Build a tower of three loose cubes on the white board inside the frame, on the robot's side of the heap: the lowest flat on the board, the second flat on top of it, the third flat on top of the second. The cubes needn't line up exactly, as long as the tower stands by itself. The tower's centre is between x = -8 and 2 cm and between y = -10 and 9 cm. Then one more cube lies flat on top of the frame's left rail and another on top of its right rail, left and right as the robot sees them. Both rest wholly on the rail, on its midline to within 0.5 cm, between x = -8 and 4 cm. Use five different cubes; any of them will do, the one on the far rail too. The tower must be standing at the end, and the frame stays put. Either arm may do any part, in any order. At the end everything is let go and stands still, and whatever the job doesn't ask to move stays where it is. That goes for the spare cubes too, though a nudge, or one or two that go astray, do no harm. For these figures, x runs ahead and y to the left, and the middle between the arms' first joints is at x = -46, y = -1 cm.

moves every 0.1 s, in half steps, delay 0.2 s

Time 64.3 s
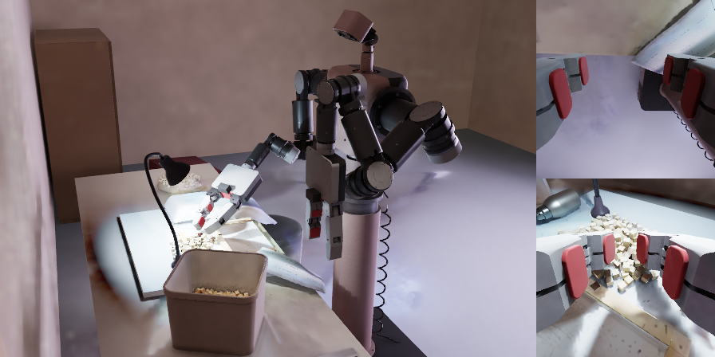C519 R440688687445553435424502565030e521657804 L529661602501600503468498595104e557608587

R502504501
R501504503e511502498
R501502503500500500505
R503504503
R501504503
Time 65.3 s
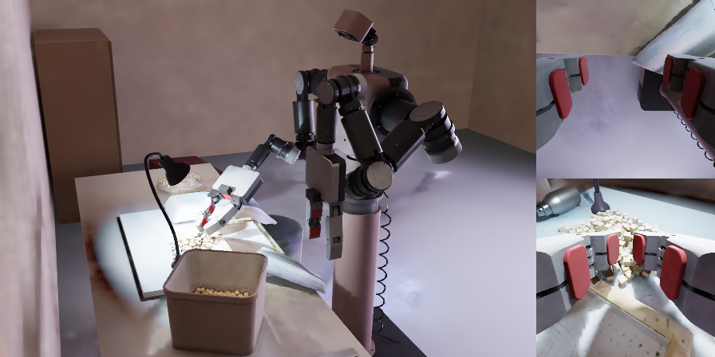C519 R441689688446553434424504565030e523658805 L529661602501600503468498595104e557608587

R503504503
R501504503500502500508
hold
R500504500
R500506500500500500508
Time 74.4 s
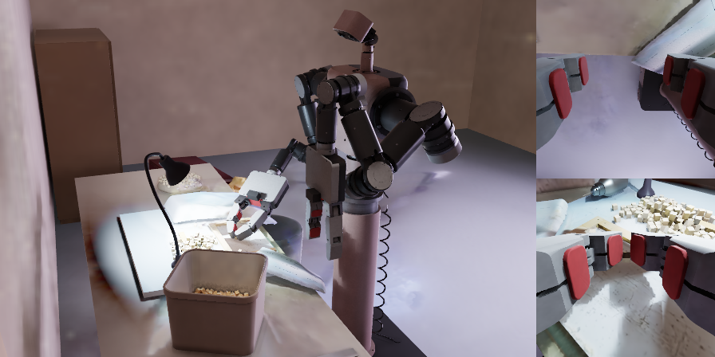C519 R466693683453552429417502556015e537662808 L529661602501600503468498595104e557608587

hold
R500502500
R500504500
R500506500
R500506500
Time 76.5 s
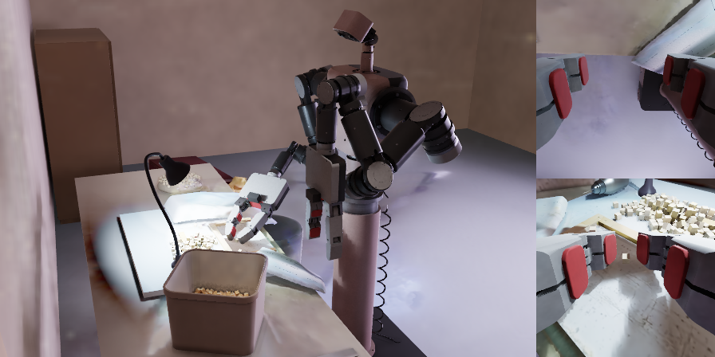C519 R467695683453552429417502556031e538662808 L529661602501600503468498595104e557608587

R484462516500508500500
R468442531501516498500
R457432540499520497506
R451432544498520499500e505492468
R472460526499512502500
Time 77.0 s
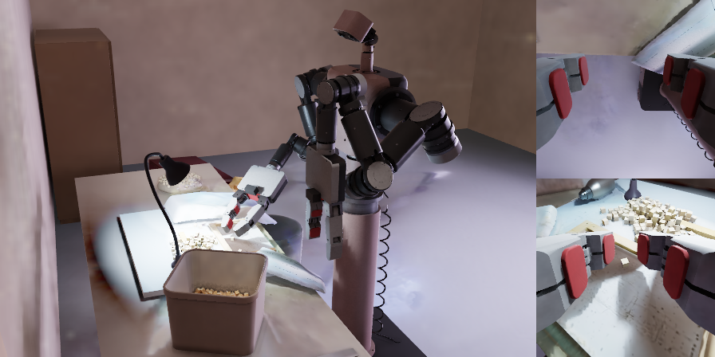C519 R462688689448554434422503563033e538661806 L529661602501600503468498595104e557608587

R492486504497504501508
R501500498
hold
R500500500500500500507
hold
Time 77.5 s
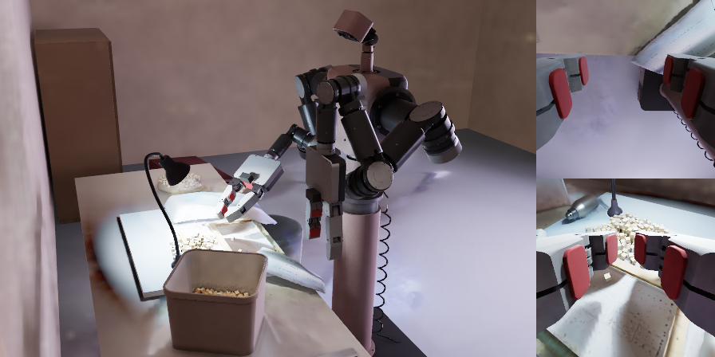C519 R457680692443552437427503568032e539660802 L529661602501600503468498595104e557608587

hold
R500500500500500500507
hold
hold
R500500500500500500507
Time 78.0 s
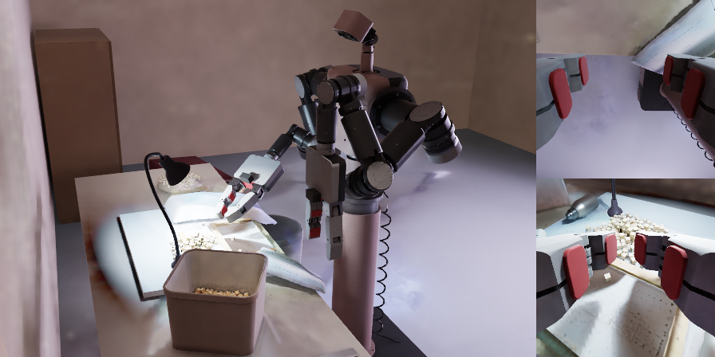C519 R457680692443552437427503568029e539660802 L529661602501600503468498595104e557608587

hold
hold
R500500500500500500506
hold
hold
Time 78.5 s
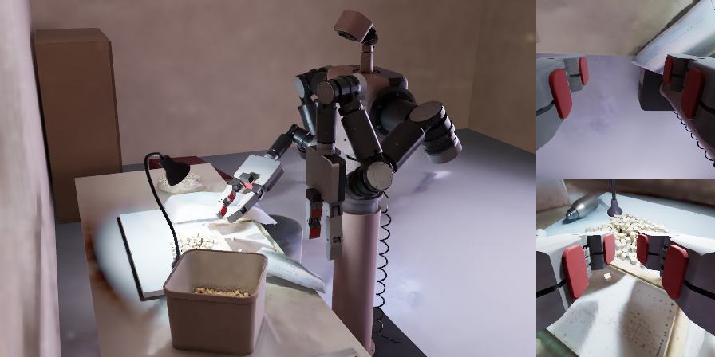C519 R457680692443552437427503568032e539660802 L529661602501600503468498595104e557608587

R500500500500500500506
hold
hold
R500500500500500500506
hold
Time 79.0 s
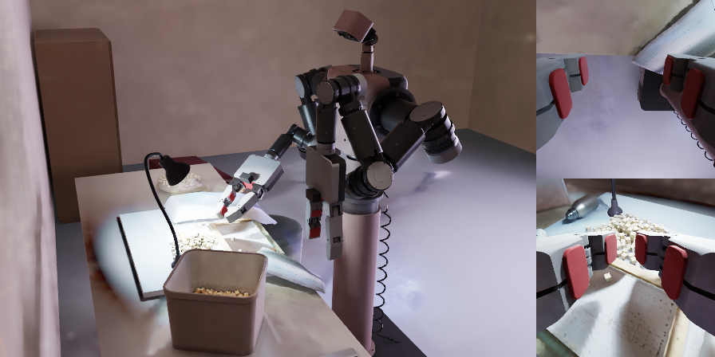C519 R457680692443552437427503568033e539660802 L529661602501600503468498595104e557608587

hold
hold
hold
hold
hold
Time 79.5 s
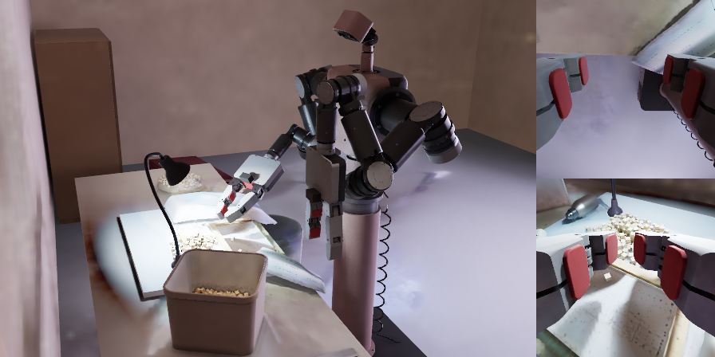C519 R457680692443552437427503568030e539660802 L529661602501600503468498595104e557608587

hold
R492504506501504498505e499498497
R471516522503514497500e501498492
R450530542503528497500e504496489
R437536554503538499505e507496486
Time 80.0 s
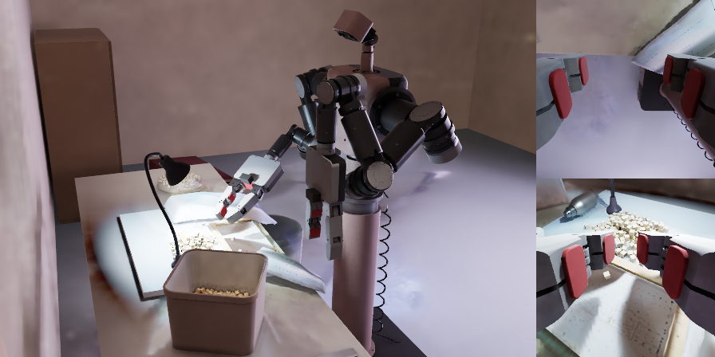C519 R456682694442554439429503570030e539660801 L529661602501600503468498595104e557608587

R436536563502540501500e508494482
R443530563501538503500e508494482
R454524554499534502505e508494482
R467514540499526504500e505494485
R481508523499514502500e503496491
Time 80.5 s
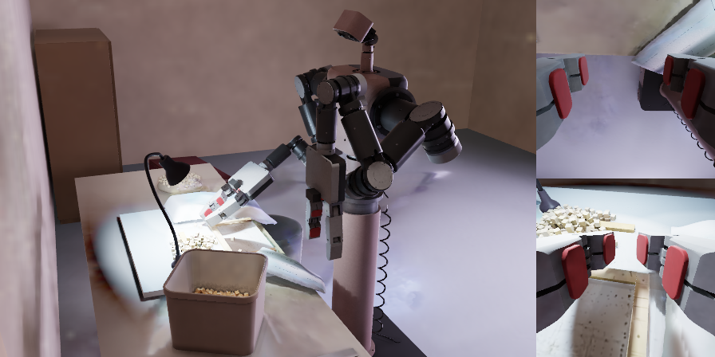C519 R440689709425554462457503590034e541659798 L529661602501600503468498595104e557608587

R493504508500506500505e501498496
hold
hold
R500500500500500500506
hold
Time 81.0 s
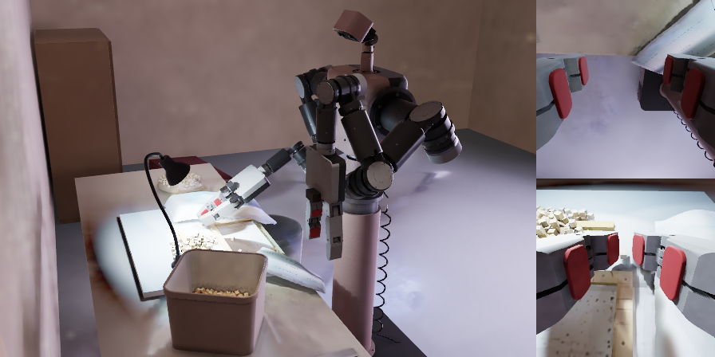C519 R437692713421553470466503594030e542658796 L529661602501600503468498595104e557608587

hold
R500500500500500500508
hold
hold
R500500500500500500508
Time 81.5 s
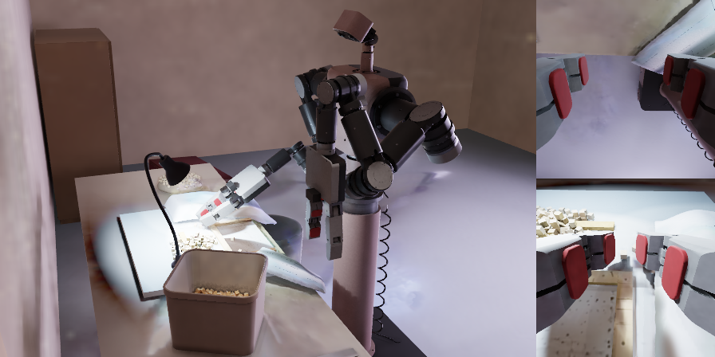C519 R437692713421553470466503594029e542658796 L529661602501600503468498595104e557608587

hold
hold
R500500500500500500509
hold
hold
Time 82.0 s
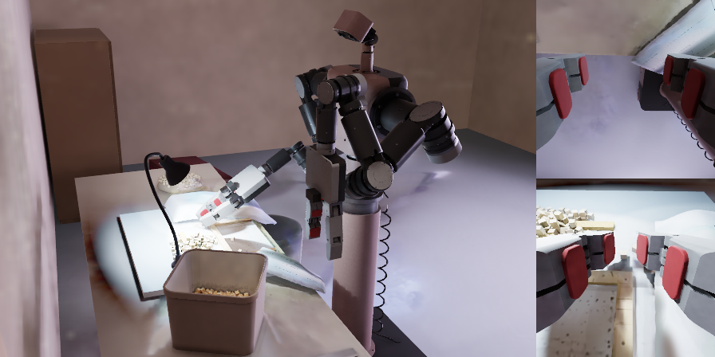C519 R437692713421553470466503594034e542658796 L529661602501600503468498595104e557608587

R500500500500500500508
hold
hold
R500500500500500500508
hold
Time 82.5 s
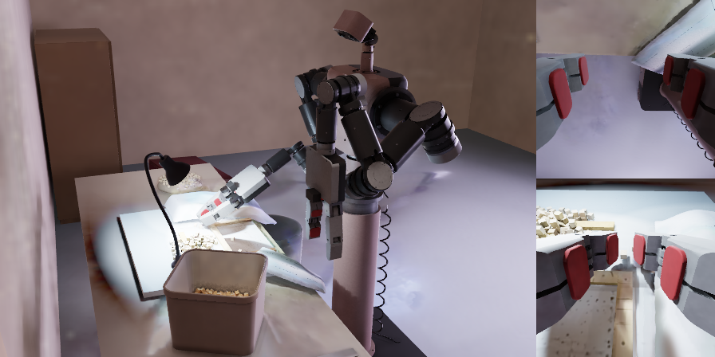C519 R437692713421553470466503594030e542658796 L529661602501600503468498595104e557608587

hold
R500500500500500500507
hold
hold
R500500500500500500507
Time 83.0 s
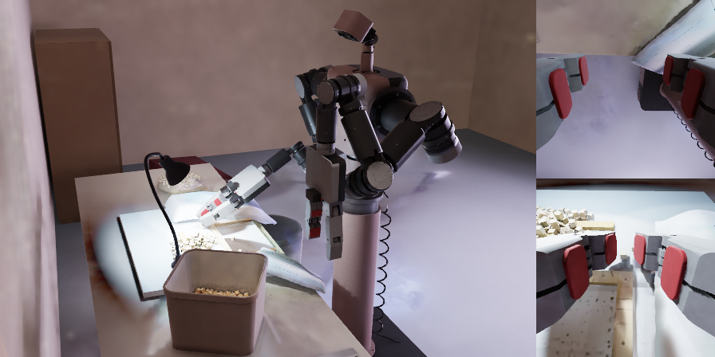C519 R437692713421553470466503594029e542658796 L529661602501600503468498595104e557608587

hold
hold
R500500500500500500505
R493508496e493500502
R480526489e480500502
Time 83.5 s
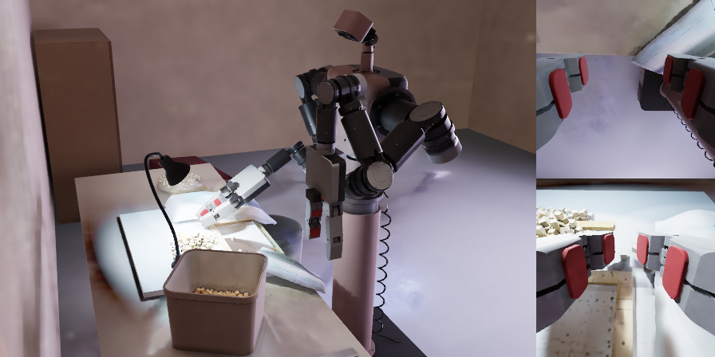C519 R437692713421553470466503594031e541658795 L529661602501600503468498595104e557608587

R477530488e478498501
R487514495e489500501
R498502499
hold
hold
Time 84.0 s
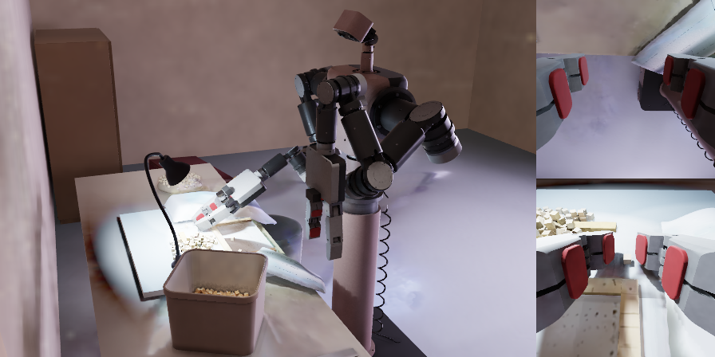C519 R433695711421553469466504594033e538658795 L529661602501600503468498595104e557608587

hold
hold
R501502503
hold
R503500503
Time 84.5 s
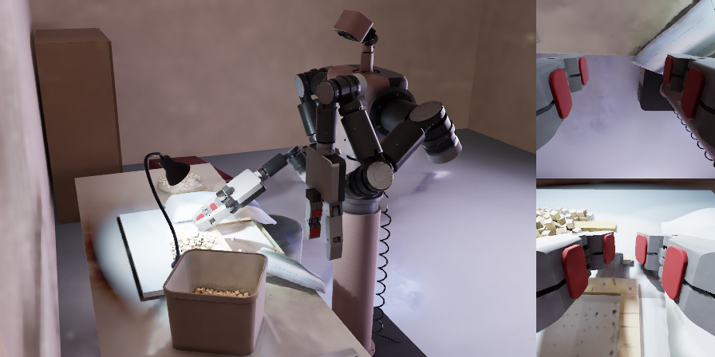C519 R433695711421553469466503594033e538658795 L529661602501600503468498595104e557608587

R505500504
R503500503
R503502503
hold
hold
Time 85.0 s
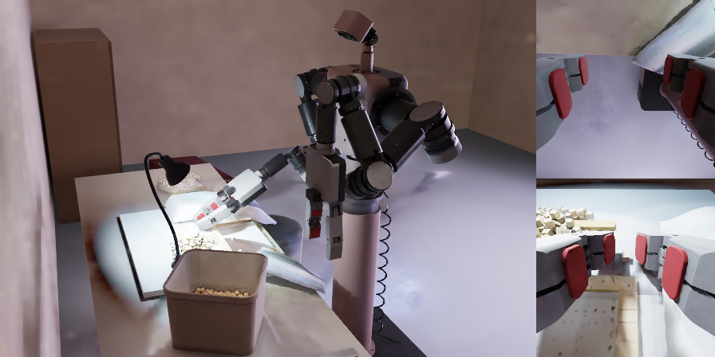C519 R434695711421553469466504594033e539658796 L529661602501600503468498595104e557608587

hold
hold
R500500500500500500484
R500500500500500500484
hold
R500500500500500500505
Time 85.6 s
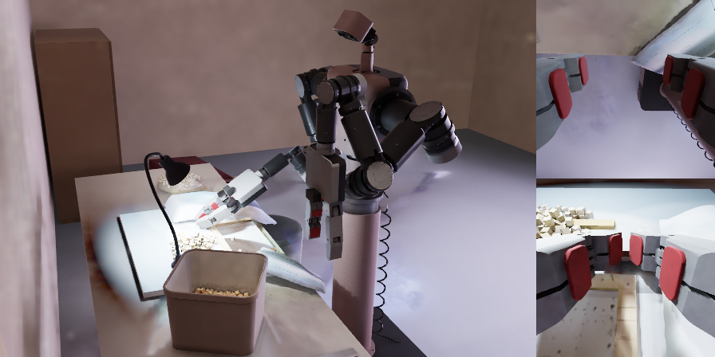C519 R434695712421553469466503594015e539658796 L529661602501600503468498595104e557608587

hold
hold
hold
hold
hold
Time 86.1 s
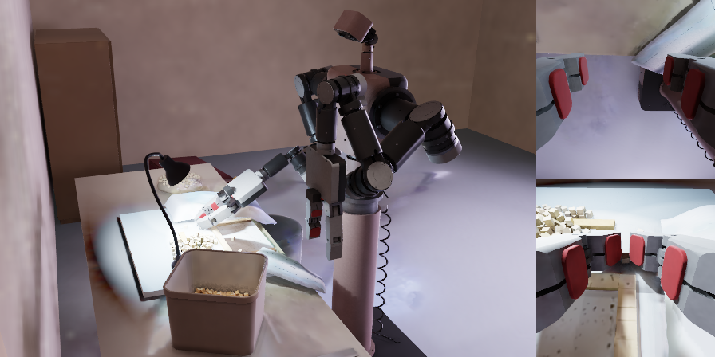C519 R434695712421553469466503594015e539658796 L529661602501600503468498595104e557608587

R500492500
R500484500
R503480499500484500500
R503480497500470500500
R508480494500468500500
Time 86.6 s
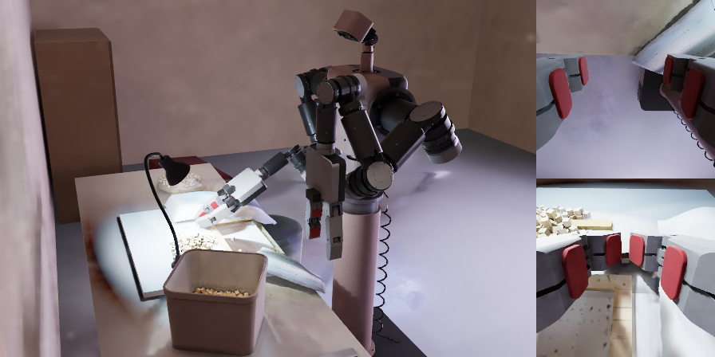C519 R434693712421553468464503593015e538659797 L529661602501600503468498595104e557608587

R513480487499468502500
R516478484499468502500e486506540
R516480484500466500500e474502540
R517478482498468499500
R514476484500468500500
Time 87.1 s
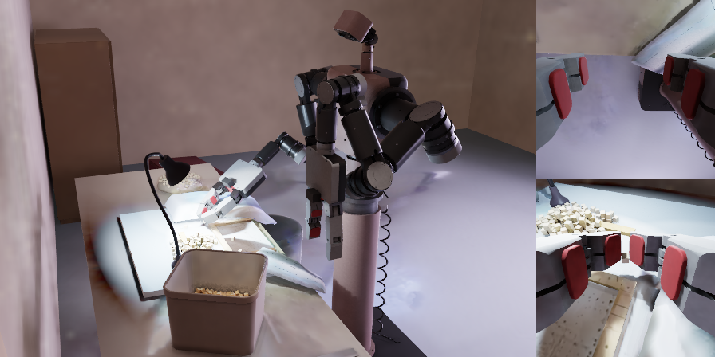C519 R438689708435553446437503578015e532661811 L529661602501600503468498595104e557608587

R516478484500466500500e406476571
R513476486499466502500e394462580
R503488497501482503500
R497496501
hold
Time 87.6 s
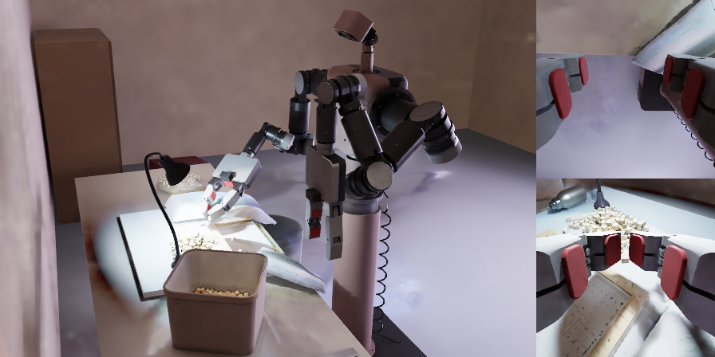C519 R443683704453553429418504557015e515657825 L529661602501600503468498595104e557608587

hold
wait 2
R510508491e510506489
R535528466501500498500e536516464
R568544439e564526435
R590538417e585524417
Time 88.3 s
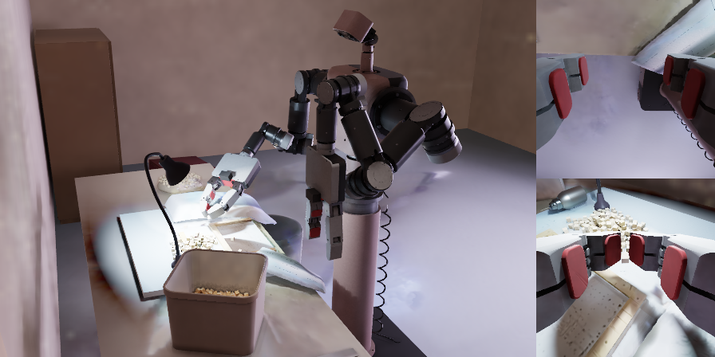C519 R444684703453553429417503556015e516657824 L529661602501600503468498595104e557608587

R592520409e589514412
R578500421e577502423
R552492448499500502500e551498450
R520494479e521498482
R505500498
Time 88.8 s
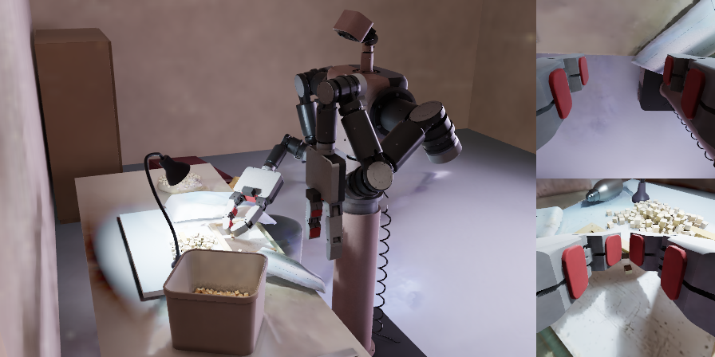C519 R464690683454553429417503556015e534661807 L529661602501600503468498595104e557608587

hold
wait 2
R492502506e490500505
R478502516e475500517
R472500520e473500518
R483498511e484500509
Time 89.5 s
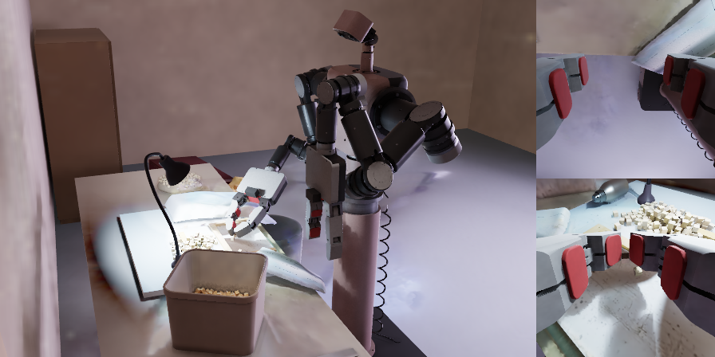C519 R465690682454553429417503556015e536661805 L529661602501600503468498595104e557608587

R497498503
hold
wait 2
R501506503e502502505
R508518507e508504513
R510518508e510504514
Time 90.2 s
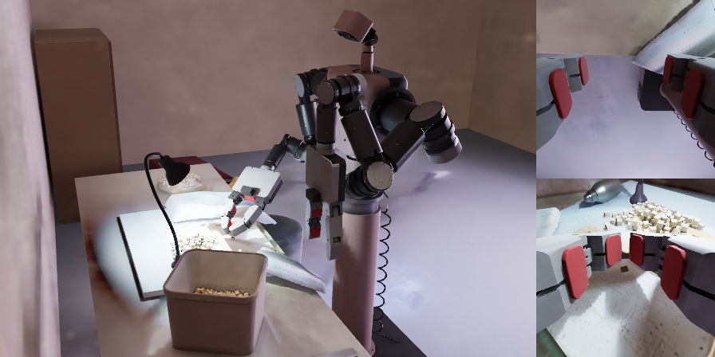C519 R462690685454553429417503556015e533661808 L529661602501600503468498595104e557608587

R504512506e506502506
hold
hold
hold
hold
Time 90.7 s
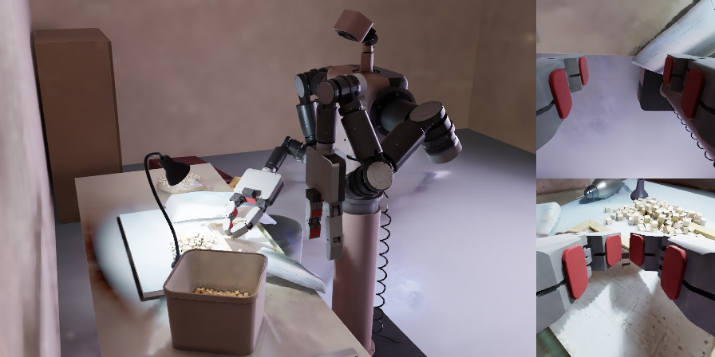C519 R463692685453552429417503556015e534662810 L529661602501600503468498595104e557608587

R500496500e499500497
R498490499e498498495
R498490499e498498495
R500496500e499500497
hold
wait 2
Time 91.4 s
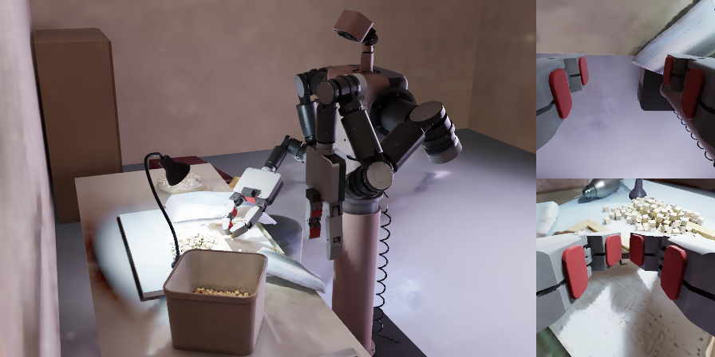C519 R462692686453553429417503556015e534662809 L529661602501600503468498595104e557608587

hold
R500502500e499500502
R503508503e502502505
R504510506e506502508
R501506503e502500505
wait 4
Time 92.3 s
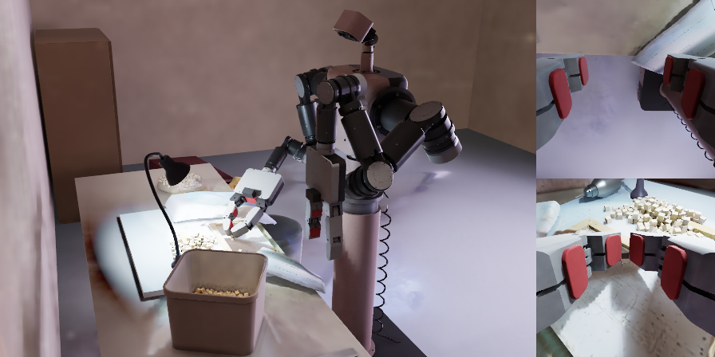C519 R463692686453553429417503556015e534662810 L529661602501600503468498595104e557608587

R500500500500500500519
R500500500500500500519
R500498500500500500506
hold
R500492500
R500486500500500500508
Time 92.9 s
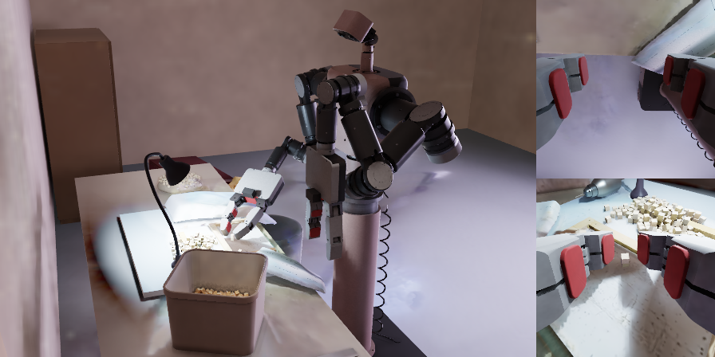C519 R463692686453553429417503556029e535662809 L529661602501600503468498595105e557608587

R482462511500516500500e510496470
R462444523500532500500e532490439
R453432526498536499507
R447436531498538499500
R470460515498522499500
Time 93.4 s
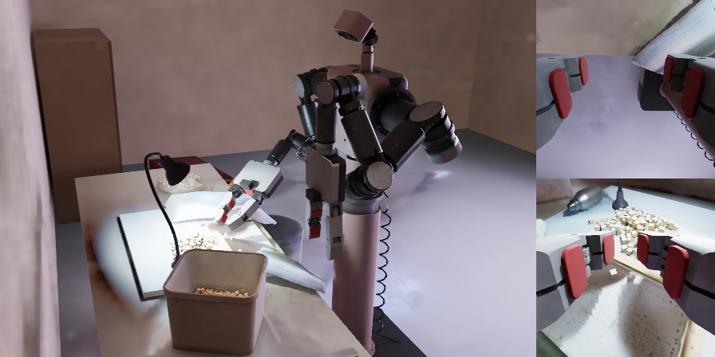C519 R457684690443553437427502568035e537660803 L529661602501600503468498595105e557608587

R496488501500504500508
R500500500
hold
R500498500500500500508
hold
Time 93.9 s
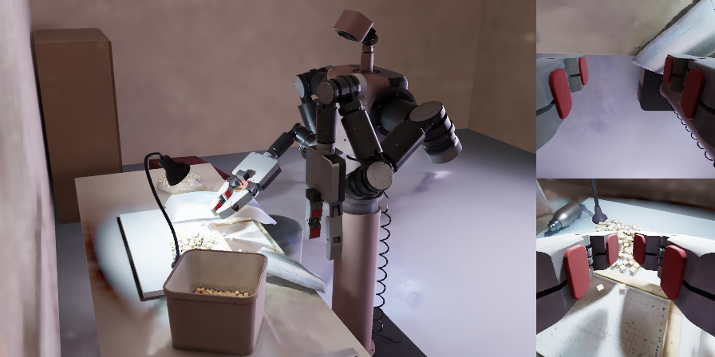C519 R452677693435553445437503577030e540658794 L529661602501600503468498595105e557608587

hold
R500500500500500500507
hold
hold
R500500500500500500509
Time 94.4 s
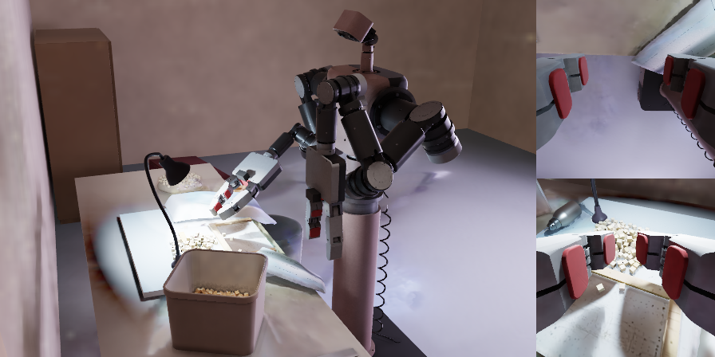C519 R452678693435553445437503577029e540658794 L529661602501600503468498595105e557608587

hold
hold
R500500500500500500508
hold
hold
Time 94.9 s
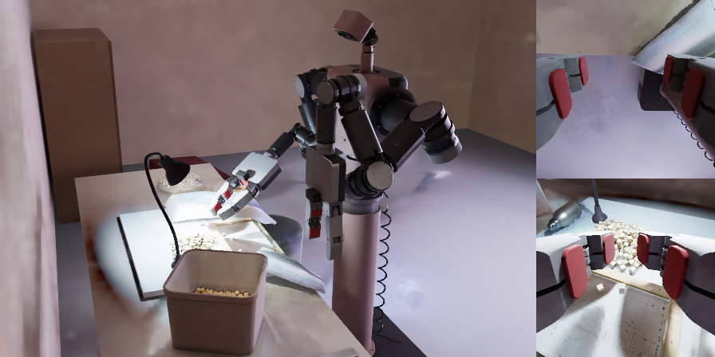C519 R452678693436553445437503577034e540658794 L529661602501600503468498595105e557608587

R500500500500500500508
hold
hold
R500500500500500500508
hold
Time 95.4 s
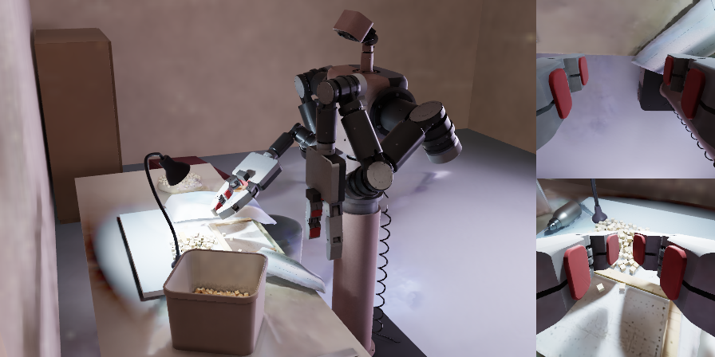C519 R452678693436553445437503577030e540658794 L529661602501600503468498595105e557608587

hold
R499500502500500500508
hold
hold
R500500500500500500508
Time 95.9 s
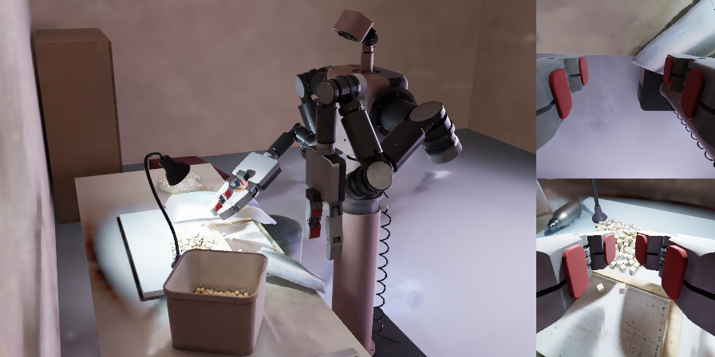C519 R452678693436553445436503577029e540658794 L529661602501600503468498595105e557608587

hold
hold
R500500500500500500508
hold
hold
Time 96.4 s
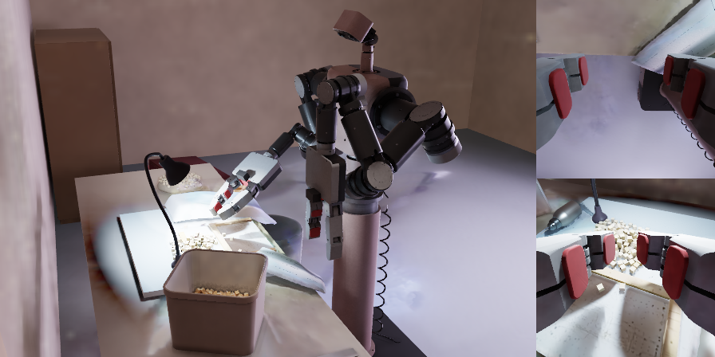C519 R452678693436553445436503577033e540658794 L529661602501600503468498595105e557608587

R500500500500500500508
hold
hold
R500500500500500500507
hold
